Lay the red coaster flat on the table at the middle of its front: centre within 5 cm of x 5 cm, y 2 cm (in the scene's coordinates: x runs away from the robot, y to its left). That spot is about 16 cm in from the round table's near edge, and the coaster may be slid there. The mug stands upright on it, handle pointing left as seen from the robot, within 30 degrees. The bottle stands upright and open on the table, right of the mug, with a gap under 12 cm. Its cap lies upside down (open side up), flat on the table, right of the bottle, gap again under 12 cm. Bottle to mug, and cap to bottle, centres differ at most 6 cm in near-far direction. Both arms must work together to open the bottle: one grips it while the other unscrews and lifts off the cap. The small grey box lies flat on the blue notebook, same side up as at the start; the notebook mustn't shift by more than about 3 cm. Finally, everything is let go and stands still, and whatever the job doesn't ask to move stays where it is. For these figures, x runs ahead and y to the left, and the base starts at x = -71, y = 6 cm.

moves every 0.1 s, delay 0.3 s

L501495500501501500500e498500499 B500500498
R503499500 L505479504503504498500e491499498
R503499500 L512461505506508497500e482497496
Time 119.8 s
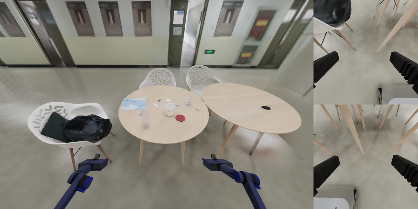C538 R601710348497575566600503501082e608652213 L394710350500574567600500500082e389651213 E500538

R502500500 L522445504508512496500e474495494
R502500500 L533434497509516495500e469492493
R502499500 L545426487510520494500e465490491
L555423474509524493500e463488490
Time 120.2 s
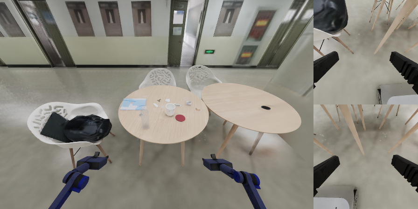C538 R600710348496575566600503501082e608652213 L398699351508570571600498490082e384650212 E500538

L561424461509526493500e463486491
L562428451508527494500e465485491
L558437444507526495500e469485493
L548448446506522495500e475487494
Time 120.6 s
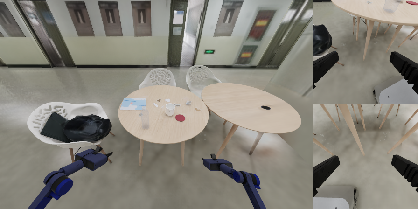C538 R600710348497575566600503502082e608652213 L419668343538558572591493458082e370646208 E500538

L536460454504517496500e481489495
L519477473502509497500e489494498
L507491490501504499500e495497500
L501497499
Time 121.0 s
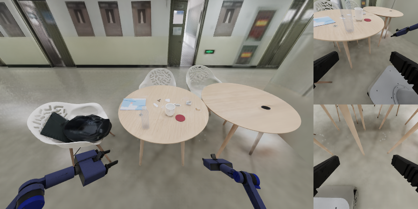C538 R601710348497575566600503502082e608652213 L442643320566548559569492428082e358640205 E500538

L500497502
L500497502
L499497501
L499498501
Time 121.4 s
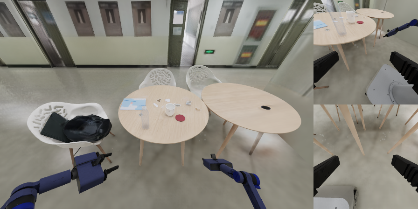C538 R601710348497575566600503501082e608652213 L446640315570547555565492424082e355639204 E500538

hold
R497498502e501500503
R487492506499497502500e503500509
R473484511498494504500e506500517
R462475515498492506500e508500525
R453467515497490506500e511498532
R447462512495487506500e513496538
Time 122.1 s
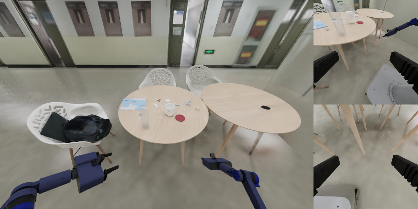C538 R597708350494576565600505504082e609652215 L446640315570546554564492424082e355639204 E500538

R443456507494484505500e515494544
R444454498493483503500e516490546
R449453488492482501500e518487548
R458455478491481498500e519483548
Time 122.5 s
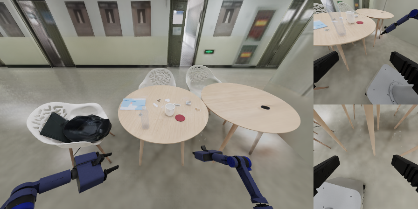C538 R577694356476578557597515521082e615651230 L447640315570546555565492424082e357639204 E500538

R468457470490480494500e520479550
R481461465490480491500e519476548
R494466461490481489500e519473545
R506470460490484486500e519471541
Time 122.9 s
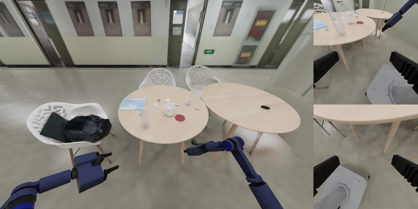C538 R556675348463585537588519544082e623645250 L447640315570546555565492424082e357639204 E500538

R516473461491485484500e518470538
R523475466493487484500e516471531
R528478469493489484500e515472527
R529481474494491486500e513475522
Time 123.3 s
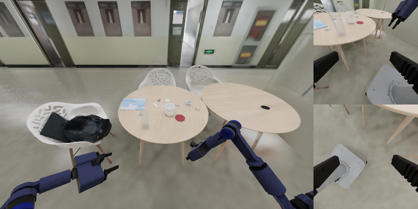C538 R555661331472595514576513563082e631634268 L447640315570546555565492424082e357639204 E500538

R527483480496494488500e511480516
R521487486497496490500e508485512
R512493493498497494500e504491507
R504498498e502497502
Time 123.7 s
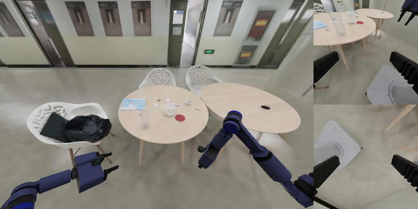C538 R566652317493600502568504573082e635623277 L446640315570546554564492424082e355639204 E500538

R501500499
hold
hold
hold
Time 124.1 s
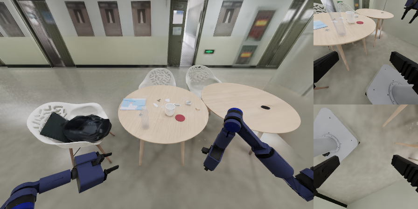C538 R570649314500600499566500575082e637619281 L446640315570546554564492424082e355639205 E500538

B505499501
B510498502
B514497504
B518496504
B519495504
B519495505
B519495505
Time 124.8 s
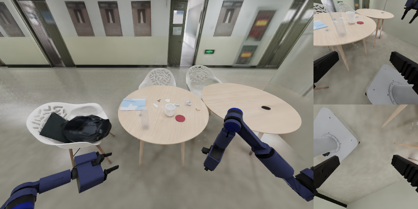C538 R571650316500600499565500576082e638619283 L447640316569546555565492424082e357639205 E500538

B519495504
B519495505
B519495505
B519495505
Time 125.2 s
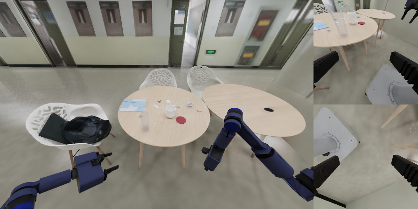C537 R569650317500600499565500576082e636620283 L445640316569546555565492425082e355639205 E500538

B519495505
B519495504
B519496504
B518496504
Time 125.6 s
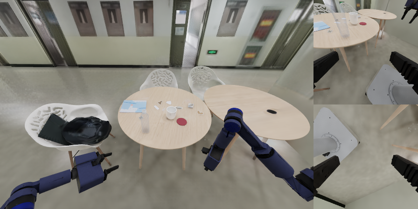C537 R571647316500600499566500575082e637617282 L446637316570546554564492424082e356636206 E500538

B518496505
B518495505
B519495505
B519495505
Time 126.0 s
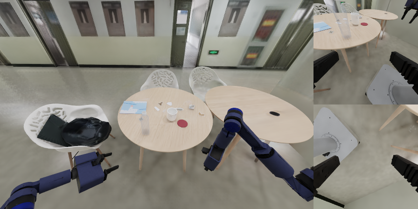C538 R571649317500600499565500576082e638619283 L446639316569546555565492425082e357638204 E500538

B519495505
B519495504
B519495504
B519495505
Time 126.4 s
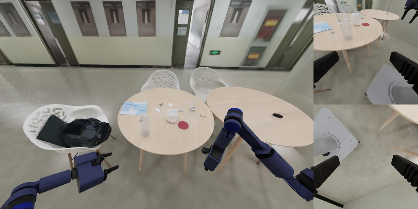C538 R569648316500600499565500576082e636618282 L445638315569546555565492424082e355638204 E500538

B519495505
B519495505
B519495505
B519495505
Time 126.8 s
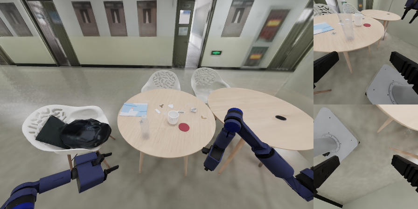C537 R569651316500600499565500576082e636621282 L445641316570546555565492424082e355640205 E500538

B519495504
B518495504
B518496505
B518496505
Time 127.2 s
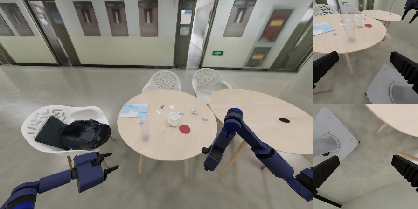C538 R572649318500600499565500576082e639618285 L448639317569546555565492425082e358638205 E500538

B519496505
B519495505
B519495504
B519495504
